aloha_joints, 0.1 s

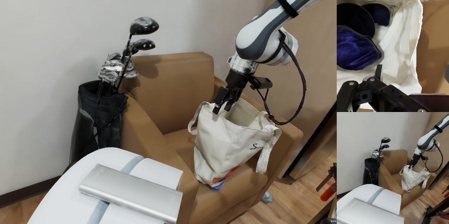R joints 9 27 -6 -126 34 151 -26, 552 49 137, 4 23 -97, 2 97 23, 88. Camera 280 665 536, 54 -62 -56, -69 -71 12
[0.163, 0.477, -0.110, -2.194, 0.589, 2.630, -0.447, 1.00]

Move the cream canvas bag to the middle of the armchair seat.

[0.189, 0.298, -0.179, -2.259, 0.469, 2.509, -0.341, 1.00]
